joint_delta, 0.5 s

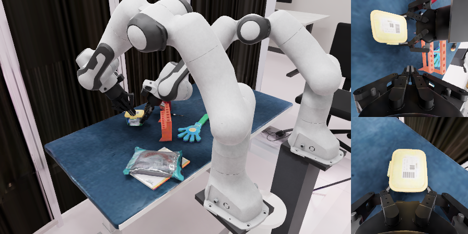R joints 29 49 11 -99 24 178 -87, 610 213 31, 33 41 -85, 79 -62 0, 65. L joints 34 32 -23 -103 -11 109 13, 546 303 122, -30 -46 -84, -55 -63 54, 2. Camera -463 809 735, 69 -52 -50, -60 -80 0

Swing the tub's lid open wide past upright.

R501498497498500499501460 L462615521609525467466498
